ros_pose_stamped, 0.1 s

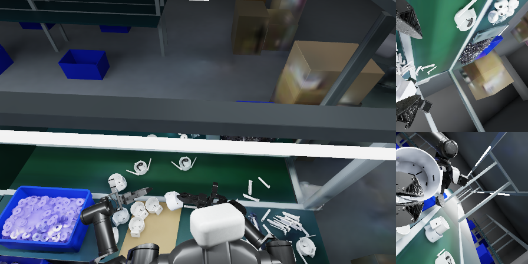R 397 145 222, 22 97 7, 79 -14 -60, 6. L 439 301 249, 49 -86 -17, -39 -39 84, 92. Camera -71 73 1383, 63 -4 -77, -3 -100 2
right_pose: {position: {x: 0.3974, y: 0.1445, z: 0.2215}, orientation: {x: -0.641, y: -0.234, z: -0.397, w: 0.614}}
right_gripper: {position: 0.0063}
left_pose: {position: {x: 0.4387, y: 0.3007, z: 0.2493}, orientation: {x: 0.764, y: -0.014, z: 0.330, w: 0.554}}
left_gripper: {position: 0.0921}

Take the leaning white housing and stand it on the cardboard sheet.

right_pose: {position: {x: 0.3530, y: 0.1742, z: 0.1984}, orientation: {x: -0.647, y: -0.369, z: -0.360, w: 0.561}}
right_gripper: {position: 0.0000}
left_pose: {position: {x: 0.4528, y: 0.3748, z: 0.2362}, orientation: {x: 0.834, y: 0.030, z: 0.350, w: 0.426}}
left_gripper: {position: 0.0924}
